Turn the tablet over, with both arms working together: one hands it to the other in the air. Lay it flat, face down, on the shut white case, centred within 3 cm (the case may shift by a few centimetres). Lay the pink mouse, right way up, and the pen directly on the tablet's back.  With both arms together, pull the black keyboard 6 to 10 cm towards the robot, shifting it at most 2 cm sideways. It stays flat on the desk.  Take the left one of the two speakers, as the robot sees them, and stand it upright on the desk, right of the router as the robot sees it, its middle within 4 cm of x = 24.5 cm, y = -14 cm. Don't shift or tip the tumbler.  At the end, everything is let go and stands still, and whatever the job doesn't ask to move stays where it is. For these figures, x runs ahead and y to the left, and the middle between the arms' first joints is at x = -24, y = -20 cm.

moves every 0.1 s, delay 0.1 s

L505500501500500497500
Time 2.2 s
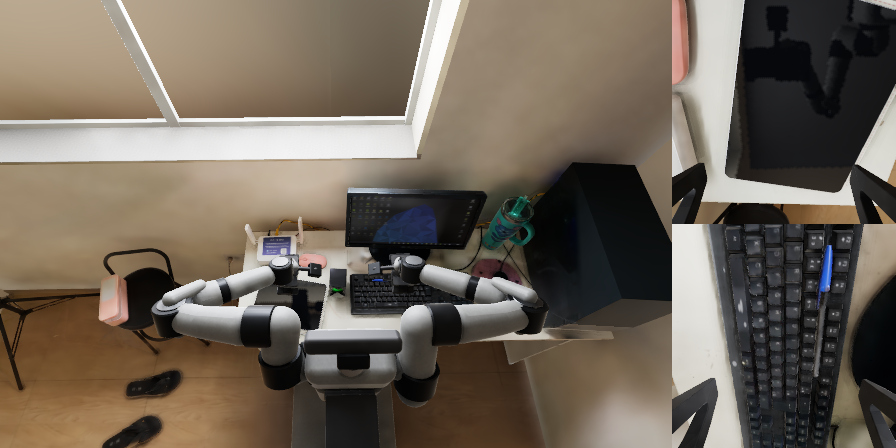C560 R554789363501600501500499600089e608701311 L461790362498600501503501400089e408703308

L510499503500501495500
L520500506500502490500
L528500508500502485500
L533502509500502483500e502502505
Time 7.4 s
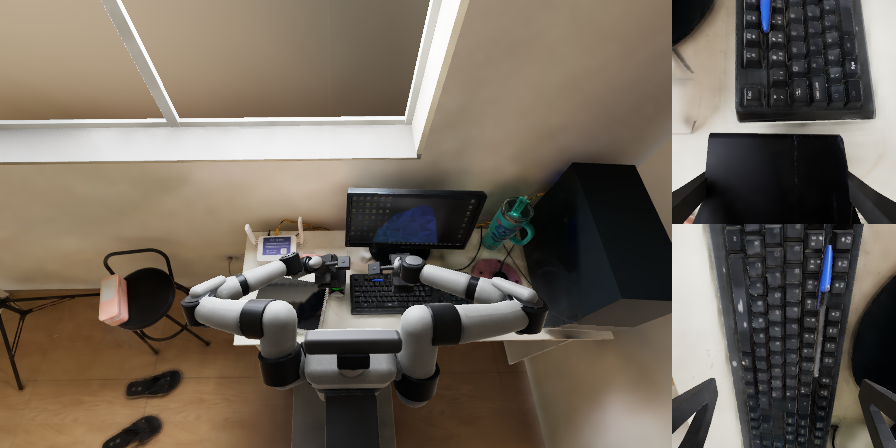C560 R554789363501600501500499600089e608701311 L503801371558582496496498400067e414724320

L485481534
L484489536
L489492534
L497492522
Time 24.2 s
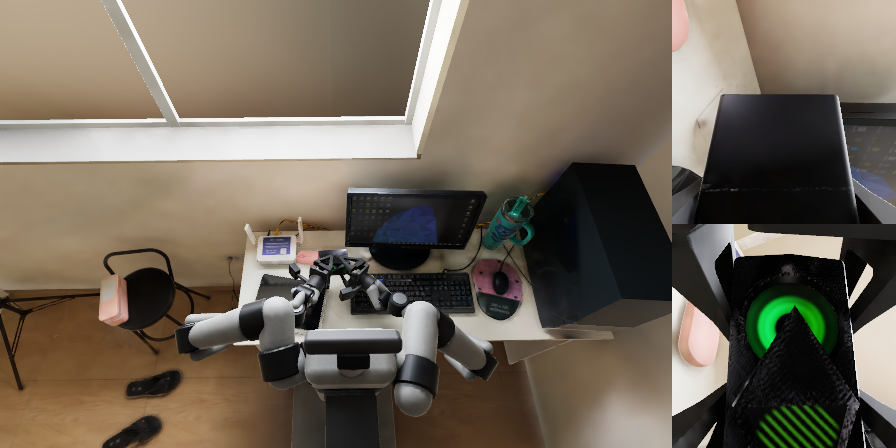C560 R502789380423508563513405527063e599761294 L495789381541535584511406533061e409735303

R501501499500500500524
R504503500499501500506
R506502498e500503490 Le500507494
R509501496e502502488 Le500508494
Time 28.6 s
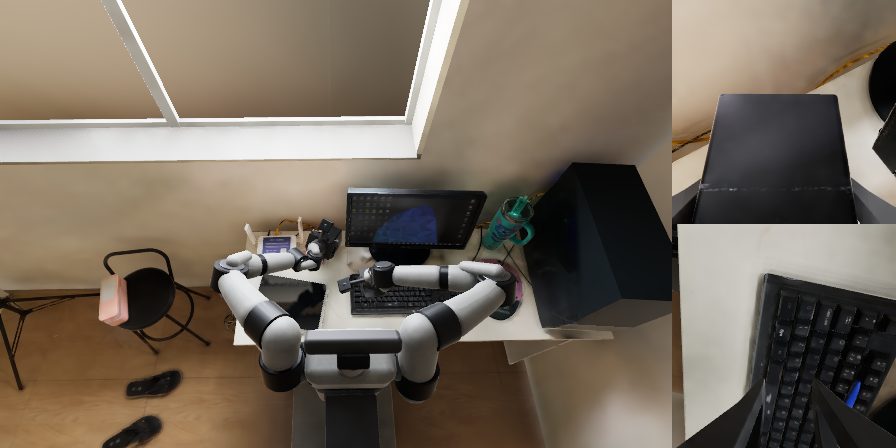C560 R527795353495600493481506598029e597705327 L495801411540561568586500449061e432713336

L501496505
L501496505
L501497504
L501499502
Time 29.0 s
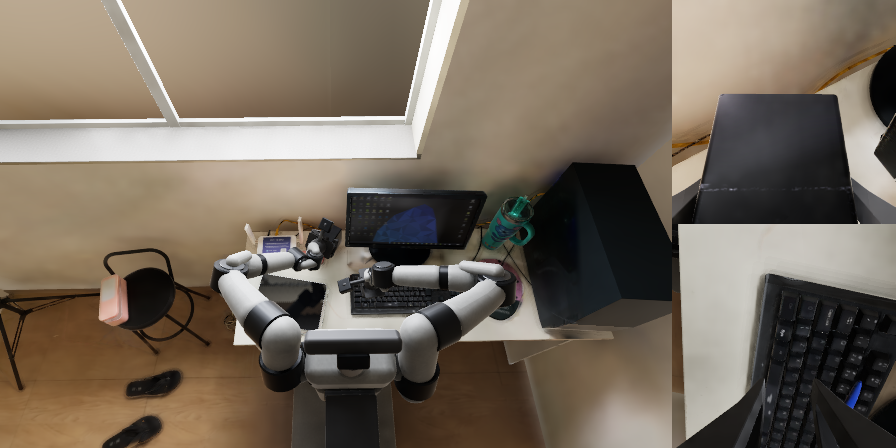C560 R527795353495600493481506598029e597705327 L495800412540560569587500450061e432713336

hold
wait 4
L500502501
L500504502
L501508502
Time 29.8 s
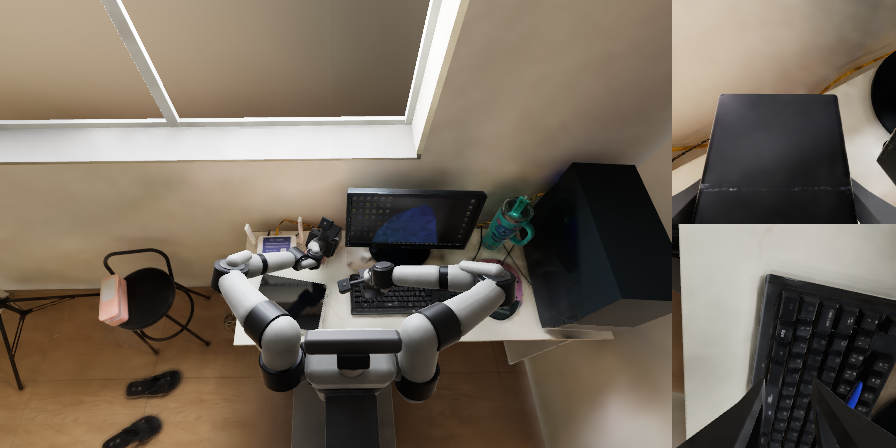C560 R527795353495600493481506598029e597705327 L495800413540559570587500451061e432714337

L502511502
L502513501
L502514500e508506504
Re497492501 L502513499e508504504
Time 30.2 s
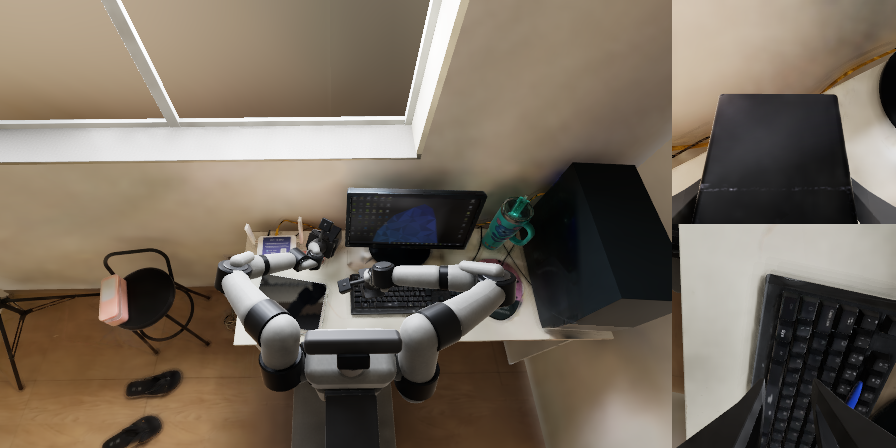C560 R527795353495600493481506598029e597705327 L495804415540559570587500451061e434717338

Re497491501 L502512497
R499498502 L501508498
R499499502 L500508497
L500506497
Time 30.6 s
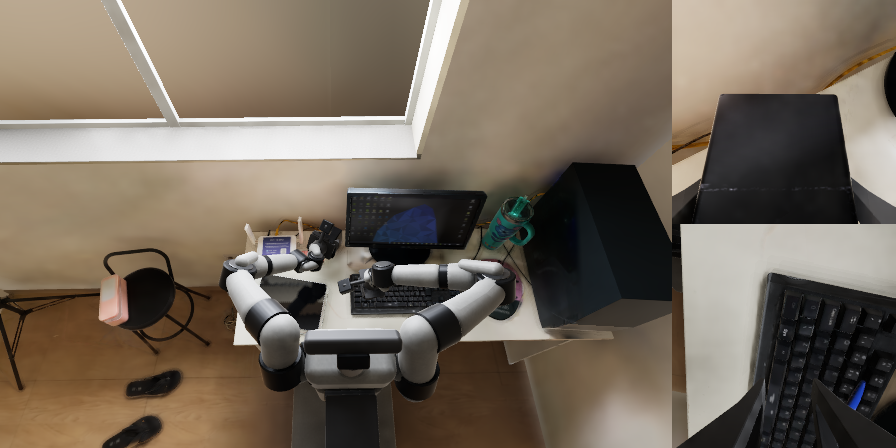C560 R528795353495600492481507598029e596703327 L495808415540559570587500451061e436719339

L500504497
L500503498499500501522
L500503498499500501522e504497502
L499503497500500501519
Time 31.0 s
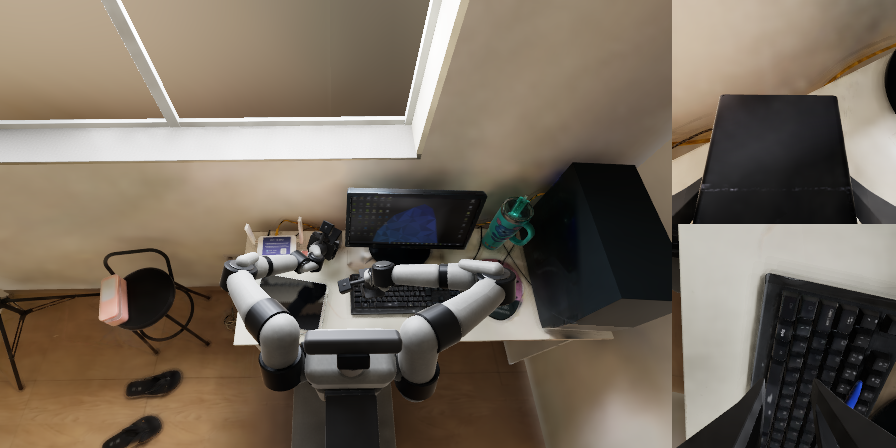C560 R528795353495600493481506598029e596703327 L496809415540559570587499451070e436719339

L498501498
L498502499
L499502499
L499501499
L498500498
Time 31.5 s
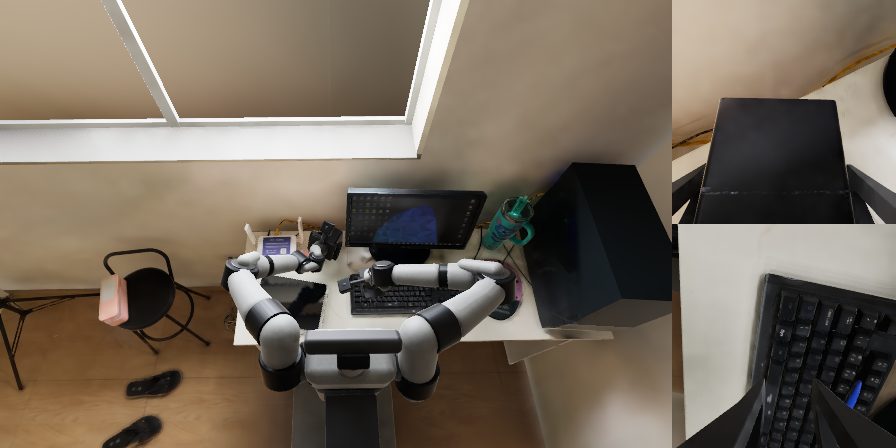C560 R527795353495600493481506598029e596703328 L496809414540559570587499450081e437719339

L498498498
Re497493501 L495492493
Re497492501 L492489487
R500498502 L488485483499500499500
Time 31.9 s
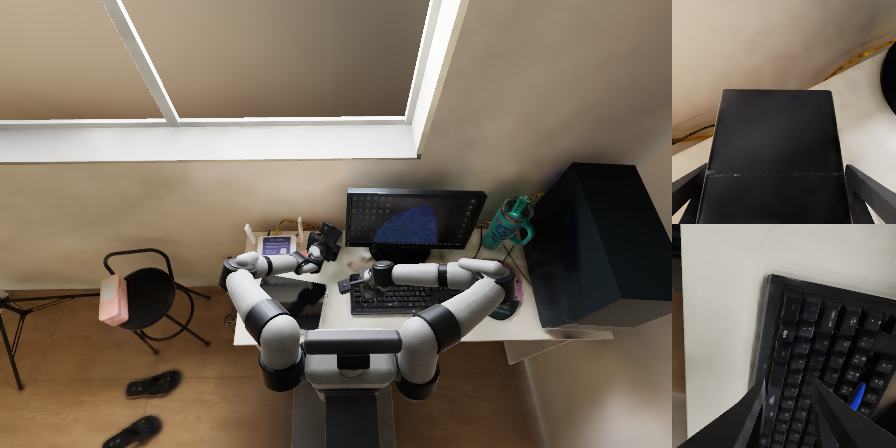C560 R528795353495600492481507598029e595702328 L495807412540559570586500450081e435717338

L485482482e488475491
L480481479496500496508e484472486
L479481478493501493508
L484487487496500495505
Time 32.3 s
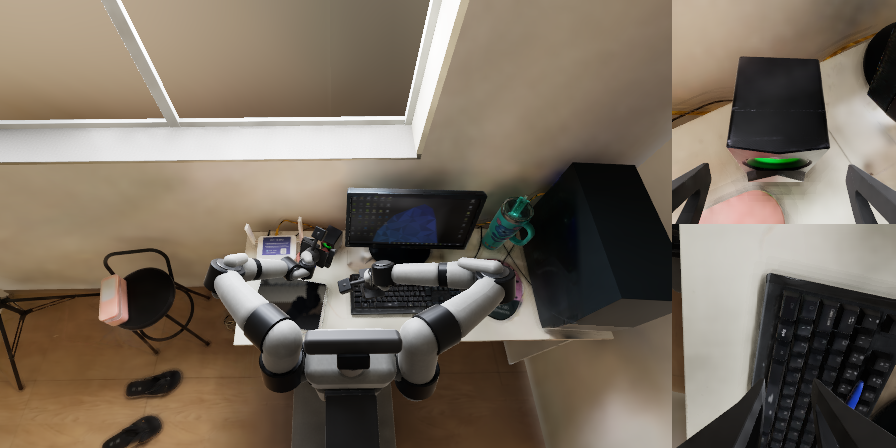C560 R528795353495600493481506598029e595701328 L489801403544561566586494449086e430708333

L481492485494500495500
L481493477489502491500
L477493480490501492500
R497502499499500500493e495496504 L472495485491500493500
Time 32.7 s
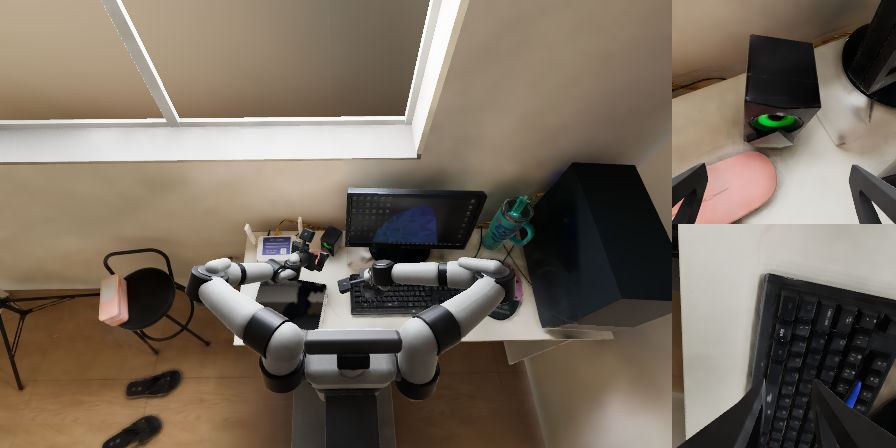C560 R527795353495600493481506598029e595701328 L482798396551563559584480449088e422701326

R494503498499500500493e493499507 L474497480488501490500
R492502500 L476498482490501492500
R488503499500500500493 L473499484490500492500
R485506499501501500493 L472500483489501490500
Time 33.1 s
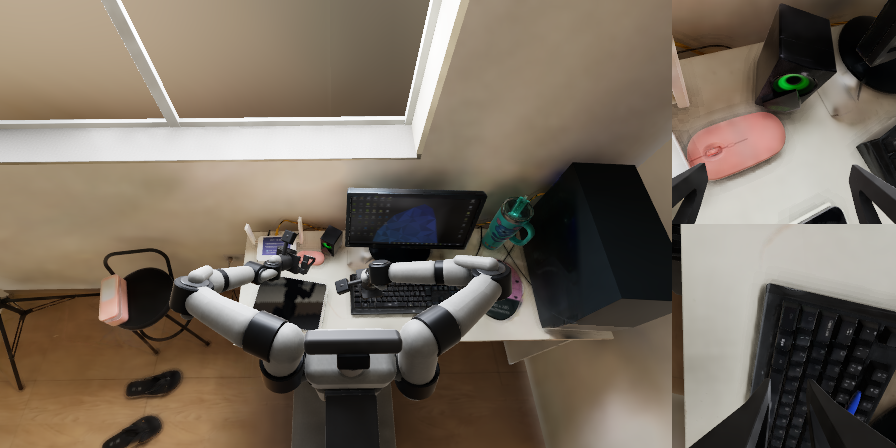C560 R525796353495600492480507598021e593701330 L472796389559564549580463452088e417697318

R483505498 L471499487491500493500
R482506497500501500493 L469499487491500493500
R481506500500501499493 L472498485489502490500
R481505499 L472500488490500492500
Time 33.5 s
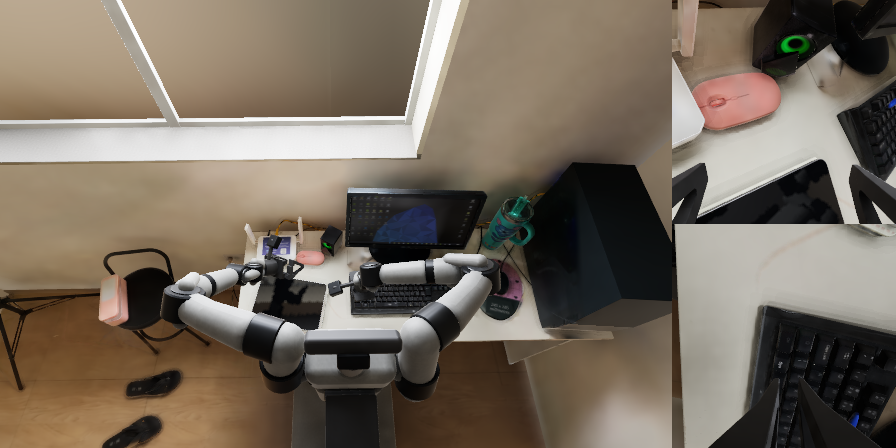C560 R519798352495600493481506598009e589707335 L461797381569562537572446457088e414695312

R481505498 L472499489491500492500
R480506499 L474499485489501490500
R482506499 L473500486490500492500
R481506498500500501492 L473500487491500492500
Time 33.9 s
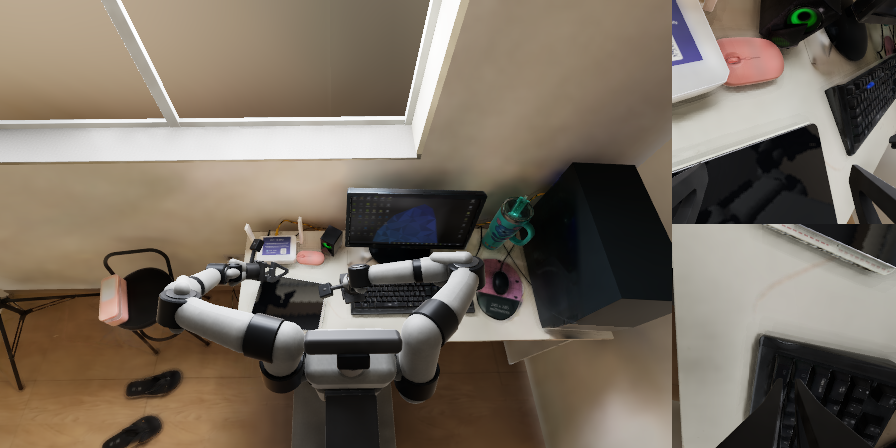C560 R511801351495600493481506598007e583713339 L449797375576559528565432465088e413694310

R481508499500501500492 L473499485489501490500
R482506498 L475501487490501492500
R483508497e484510508 L477506485490502491500
R483511499e483510507 L480508484489502489500
